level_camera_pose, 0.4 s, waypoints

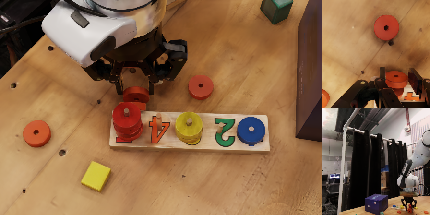R -37 552 314, 0 100 0, 100 0 -1, 35. Camera 581, 0 89 45, 100 0 0
R491638328500600500600500499035

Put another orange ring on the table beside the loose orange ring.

R491640327500600499600500500000
